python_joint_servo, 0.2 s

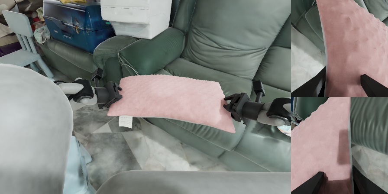R joints -16 108 -44 -142 125 -6 -8, 439 -222 604, 72 47 -50, -9 -66 -75, 33. L joints -37 80 -56 -122 116 13 1, 486 160 602, 59 -60 -55, -6 -71 71, 36. Torso joints 280. Base. Camera 61 58 1005, 72 1 -69, 2 -100 0
right.servo_j([-0.280, 1.883, -0.767, -2.472, 2.179, -0.102, -0.147])
right.gripper.move(0.033)
left.servo_j([-0.653, 1.392, -0.972, -2.131, 2.020, 0.218, 0.015])
left.gripper.move(0.036)
torso.move(0.280)
base.move(0.000, 0.000, 0.000)

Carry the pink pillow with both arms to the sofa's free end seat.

right.gripper.move(0.000)
left.gripper.move(0.000)
base.move(0.010, -0.001, -0.011)
